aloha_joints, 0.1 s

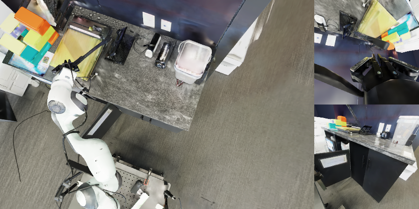R joints 1 56 64 -59 -70 144 28, 768 520 780, 67 47 -57, -56 83 2, 13. Camera 574 -81 1833, 16 7 -98, 40 -92 0
[0.011, 0.977, 1.112, -1.025, -1.226, 2.509, 0.490, 0.16]

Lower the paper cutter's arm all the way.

[0.006, 0.976, 1.115, -1.034, -1.225, 2.515, 0.493, 0.16]
